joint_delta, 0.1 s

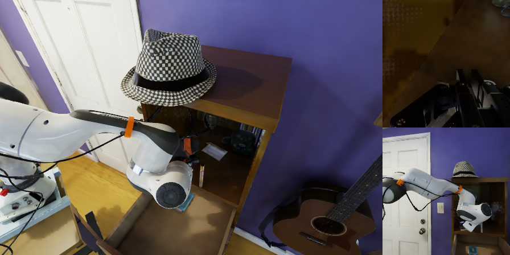R joints -81 42 37 -87 37 111 66, 566 -410 -365, 60 61 -52, 72 -70 1, 14. Camera 255 -813 202, 50 59 -64, 76 -65 1

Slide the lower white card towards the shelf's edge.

R473468501448511512488501
